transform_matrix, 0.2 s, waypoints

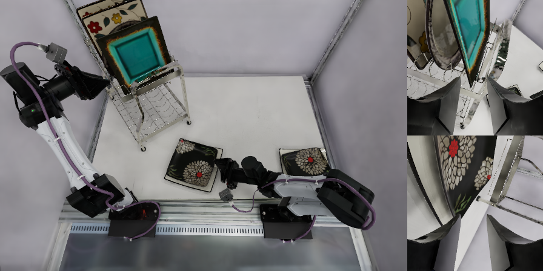R 182 -33 91, 26 85 -46, 10 45 89, 36. L 317 346 452, 77 -63 -11, -60 -77 20, 38. Camera -171 15 969, 49 1 -87, 2 -100 -1
right matrix: -0.960 0.096 0.264 0.182 0.279 0.449 0.849 -0.033 -0.037 0.888 -0.458 0.091; gripper: 0.036
left matrix: 0.209 -0.605 0.769 0.317 0.087 -0.771 -0.630 0.346 0.974 0.199 -0.108 0.452; gripper: 0.038

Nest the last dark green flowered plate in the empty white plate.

right matrix: -0.963 0.157 0.219 0.173 0.269 0.539 0.798 -0.049 0.007 0.827 -0.561 0.122; gripper: 0.054
left matrix: 0.209 -0.605 0.769 0.317 0.087 -0.771 -0.630 0.346 0.974 0.198 -0.108 0.452
